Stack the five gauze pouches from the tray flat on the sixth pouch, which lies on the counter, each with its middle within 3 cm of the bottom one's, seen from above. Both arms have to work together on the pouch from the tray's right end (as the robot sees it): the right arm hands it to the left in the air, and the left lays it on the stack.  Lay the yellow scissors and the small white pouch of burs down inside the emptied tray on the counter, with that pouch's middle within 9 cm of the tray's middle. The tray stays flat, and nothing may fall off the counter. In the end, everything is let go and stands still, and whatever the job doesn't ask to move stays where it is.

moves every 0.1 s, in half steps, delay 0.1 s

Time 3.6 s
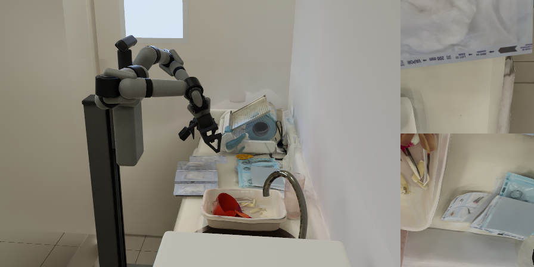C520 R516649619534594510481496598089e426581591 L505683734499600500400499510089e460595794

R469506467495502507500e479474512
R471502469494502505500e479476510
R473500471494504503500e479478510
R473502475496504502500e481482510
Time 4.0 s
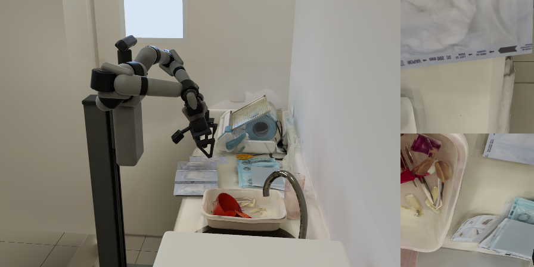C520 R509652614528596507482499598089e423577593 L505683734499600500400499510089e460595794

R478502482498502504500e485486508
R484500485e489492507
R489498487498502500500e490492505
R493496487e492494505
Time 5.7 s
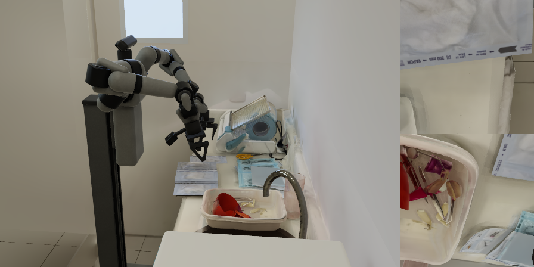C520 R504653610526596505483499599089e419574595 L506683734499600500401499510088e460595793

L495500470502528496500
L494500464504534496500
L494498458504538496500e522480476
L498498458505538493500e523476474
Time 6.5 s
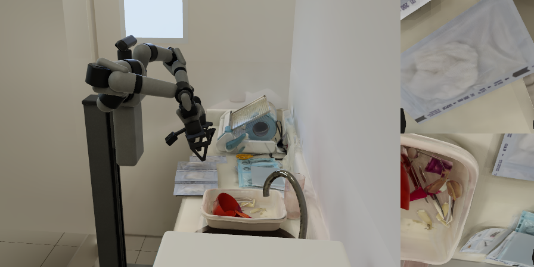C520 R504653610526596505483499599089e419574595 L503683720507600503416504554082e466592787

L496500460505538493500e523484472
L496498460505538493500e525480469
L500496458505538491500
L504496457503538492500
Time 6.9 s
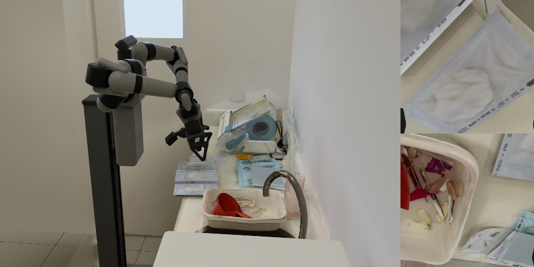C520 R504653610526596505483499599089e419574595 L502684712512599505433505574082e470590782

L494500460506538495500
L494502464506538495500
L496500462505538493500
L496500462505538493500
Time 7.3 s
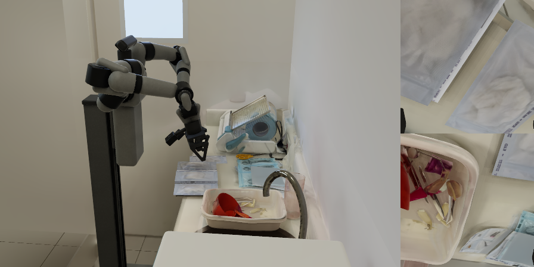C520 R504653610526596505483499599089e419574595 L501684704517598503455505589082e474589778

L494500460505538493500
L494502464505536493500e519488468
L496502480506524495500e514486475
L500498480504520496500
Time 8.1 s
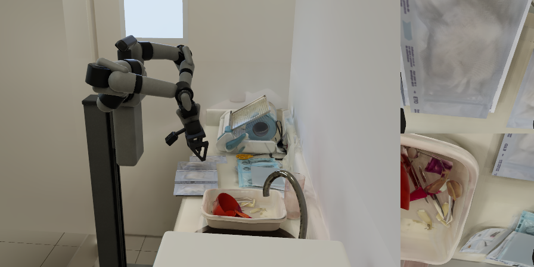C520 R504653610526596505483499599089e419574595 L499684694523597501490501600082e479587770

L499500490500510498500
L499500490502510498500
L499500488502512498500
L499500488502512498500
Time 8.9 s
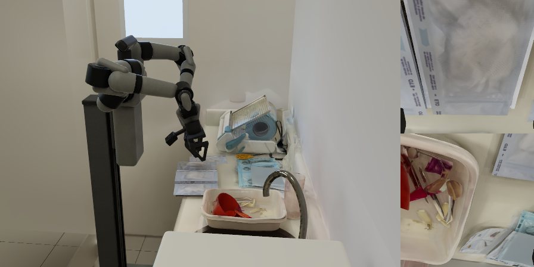C520 R504653610526596505483500599089e419574595 L499684690525597499501501600082e481587767

hold
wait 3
L500506500
L500510502
L498512500
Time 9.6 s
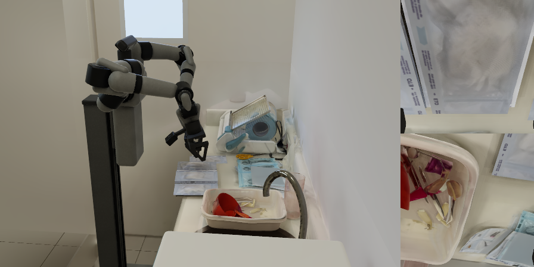C520 R504653610526596505483500599089e419574595 L499684690526597500501500600082e481587767

L498508498
L498508498498502500500
L498512500
L496514500
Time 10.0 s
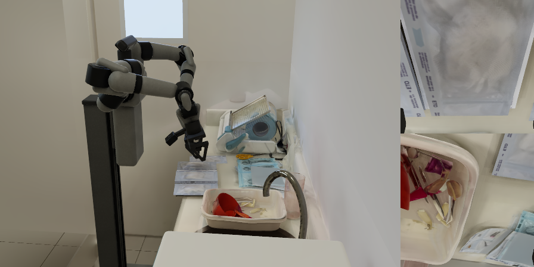C520 R504653610526596505483500599089e419574595 L500686691527596499503500600082e481587766

L494510499
L496510496
L500512498
L498514498
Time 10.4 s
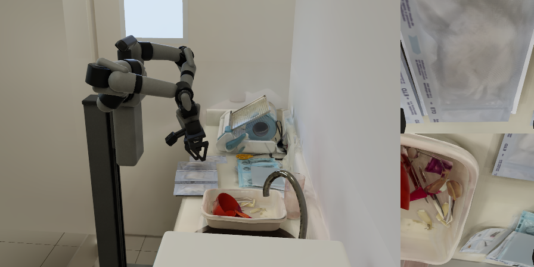C520 R504653610526596505483500599089e419574595 L499688691526596499503500600082e482588766

L496510498
L498510498
L498512498
L498514500
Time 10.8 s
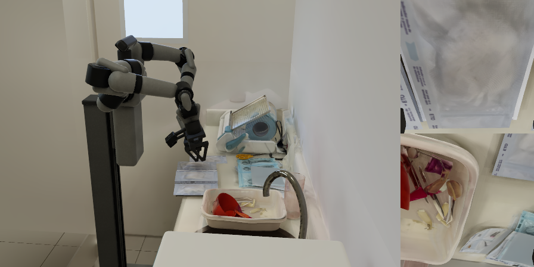C520 R504653610526596505483500599089e419574595 L499689691526596499503500600082e482589766

L496510498
L498510498
L500510496
L498514498
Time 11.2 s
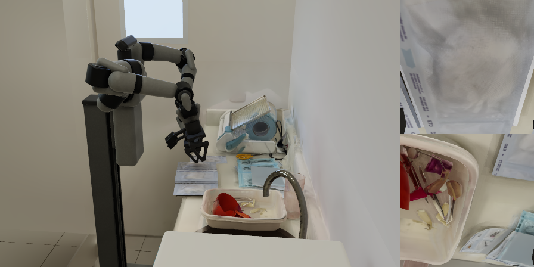C520 R504653610526596505483500599089e419574595 L499691691526596499503500600082e483590765

L498510498
L496510498
L498510498
L498514498
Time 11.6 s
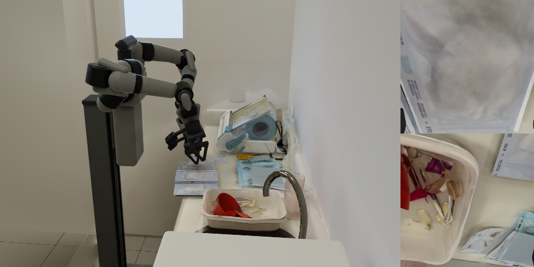C520 R504653610526596505483500599089e419574595 L499693691526596499503500600082e483592765

L498510498
L498510496
L498512496
L498514498
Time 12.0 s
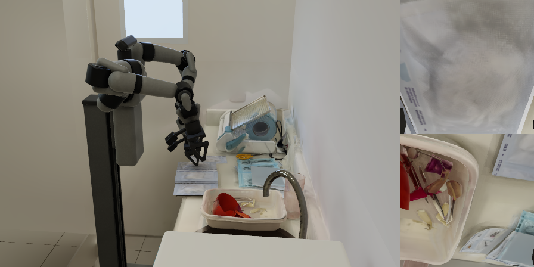C520 R504653610526596505483500599089e419574595 L499695691526596499503500600082e484593765

L498510498
L498508498
L498508496
L498508498
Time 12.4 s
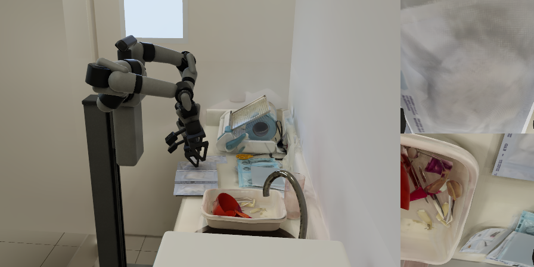C520 R504653610526596505483500599089e419574595 L499696691526596499503500600082e484594764

L500508498
L500508498
L498508498
L496508496
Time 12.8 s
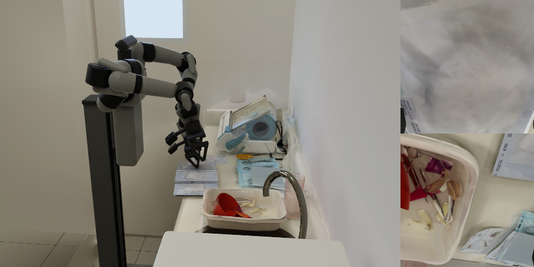C520 R504653610526596505483500599089e419574595 L499697691526596500503500600082e484595764

L498510498
L498510498
L498510498
L498510498
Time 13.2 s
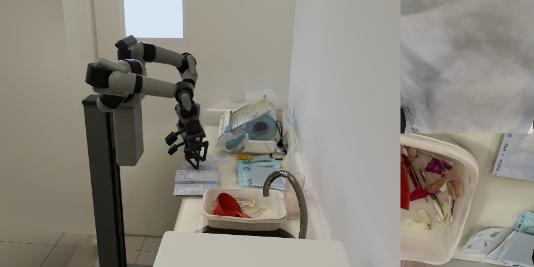C520 R504653610526596505483500599089e419574595 L499699691526596499503500600082e485595763

L498510500
L500500500500500500500
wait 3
L498500500500500500495
L498498500500500500495
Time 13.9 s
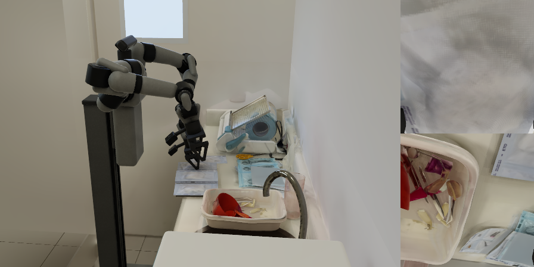C520 R504653610526596505483500599089e419574595 L500699691527596499503500600082e485596763

L498498500500500500491
L498500500500498502491
L498500500500498502491
L498500500500500500491
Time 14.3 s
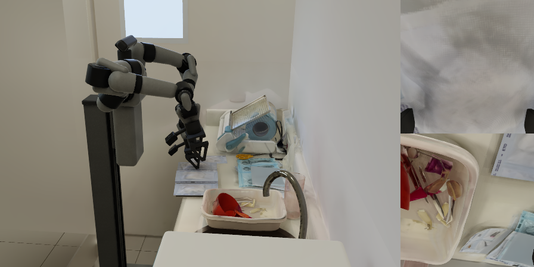C520 R504653610526596505483500599089e419574595 L500699691527596499504500600069e485596763

L498500500500500500491
L500498500500500500491
L500500502500498500491
L500500500500500500491
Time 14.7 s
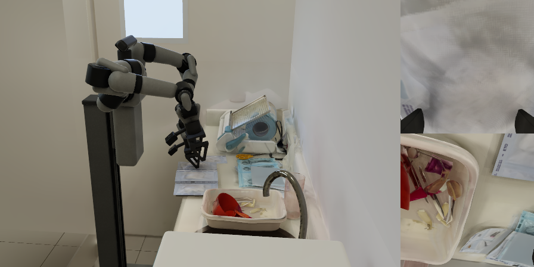C520 R504653610526596505483500599089e419574595 L499699691527596499504500600058e485596763

L500488500500500500495
L500478500500500500495
L500458500500500500495
L502444504500500500506
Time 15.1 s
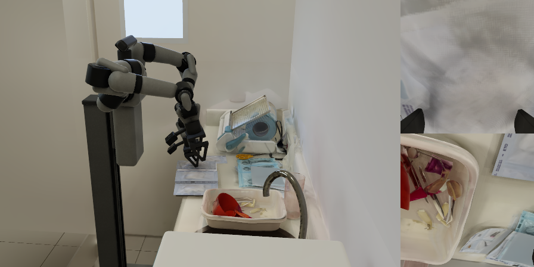C520 R504653610526596505483500599089e419574595 L498696691526597500504499600058e484594764

L508458499
L508484501
hold
hold
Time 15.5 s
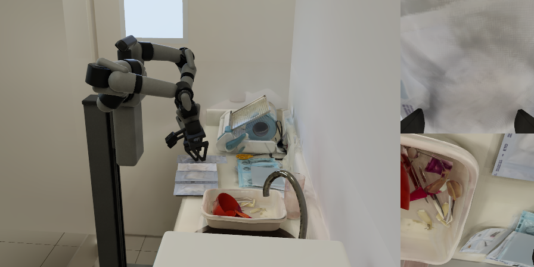C520 R504653610526596505483500599089e419574595 L499690691527596499504500600058e482589766

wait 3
L508502517
L516506537500502500500
L526508556498504500500
L533508565500506500500
L528508560500506498500
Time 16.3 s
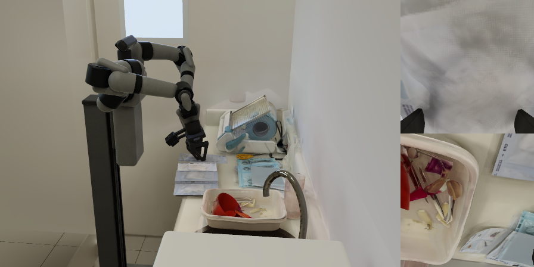C520 R504653610526596505483500599089e419574595 L501691698525597498506500600058e479587770

L528506558500506498500
L526508562498508500500
L528508560
L525510552500504498500
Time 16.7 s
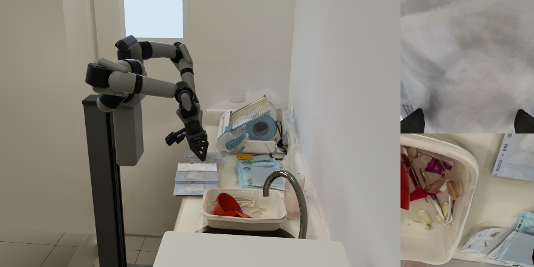C520 R504653610526596505483500599089e419574595 L507693710524597497510501599058e474584775

L520512540
L516512535500504498500
L511510527
L503516514
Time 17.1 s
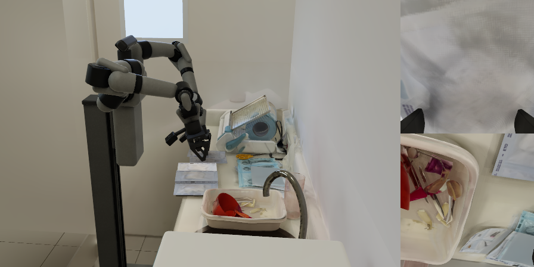C520 R504653610526596505483500599089e419574595 L510695719525597497512500599058e472584777

L503520506
L498522502
L498518500
L502514498498504500500
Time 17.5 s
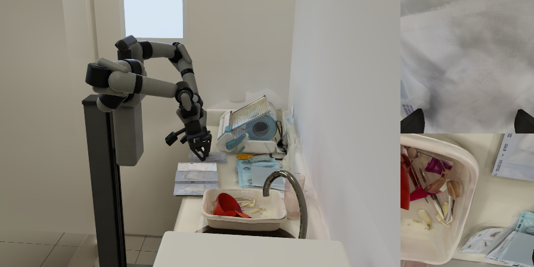C520 R504653610526596505483500599089e419574595 L511698721525597497512500599058e472585777

L502512498
L500514498
L498514496
L498512496
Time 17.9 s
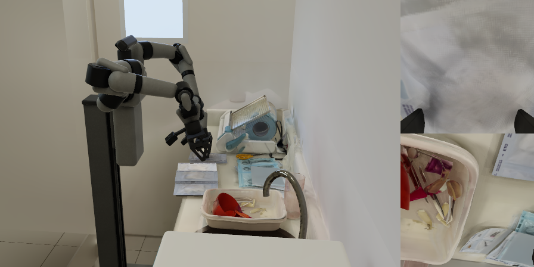C520 R504653610526596505483500599089e419574595 L512700721525597497513500599058e473586777

L497508494
L500504496
L500502496
L500502496
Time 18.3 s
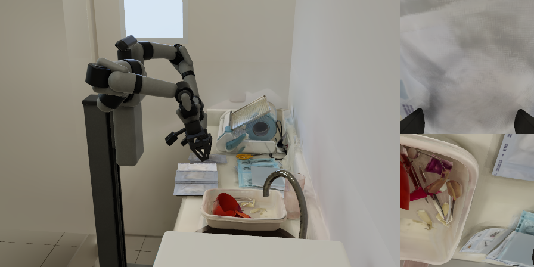C520 R504653610526596505483500599089e419574595 L512701721524597497513500599058e474587776

L500502496
hold
hold
hold
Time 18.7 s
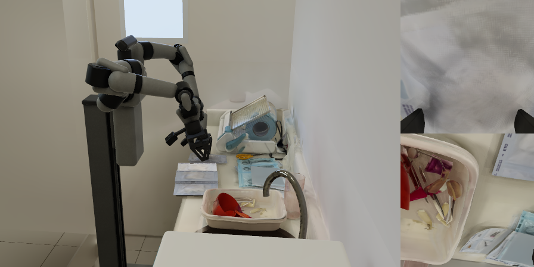C520 R504653610526596505483500599089e419574595 L512701721525597496514500599058e474587776

hold
L500500500500500500525
L500500500500500500525
L500500500500500500516
hold
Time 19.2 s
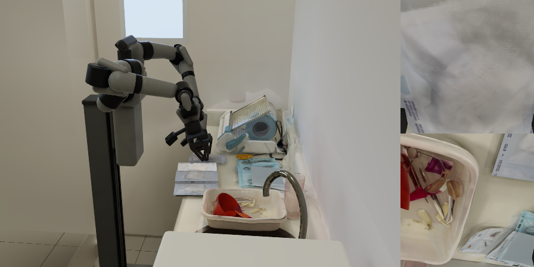C520 R504653610526596505483500599089e419574595 L512701721525597496514501599081e474587776

hold
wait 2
L498480500
L498458500
L493440471500498500500
